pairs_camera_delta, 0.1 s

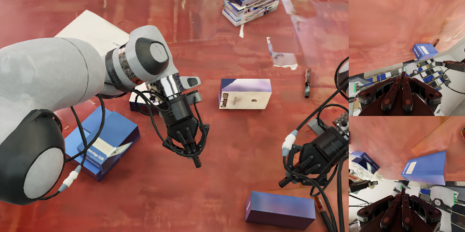R 265 162 849, -73 65 22, 65 76 -6, 0. L 58 116 875, 39 92 6, 90 -37 -22, 0. Camera 953, 0 -58 -82

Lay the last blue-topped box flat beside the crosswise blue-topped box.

R: position x=+45 y=+15 z=-7 rotation rx=-2.6 ry=-3.2 rz=-2.9 | L: position x=+42 y=+20 z=-6 rotation rx=-2.8 ry=-1.2 rz=-2.3 grip=-1
